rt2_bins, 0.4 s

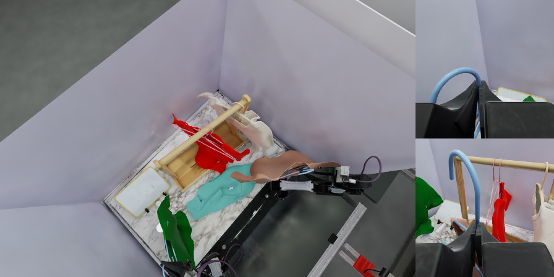R 59 -300 584, 85 44 30, 47 -88 -2, 4. L 241 337 646, 91 34 23, 37 -92 -10, 5. Camera 286 58 1478, 19 -20 -96, -73 -68 0

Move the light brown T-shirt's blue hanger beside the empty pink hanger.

0 186 192 116 137 140 144 255 128 128 128 128 128 128 255
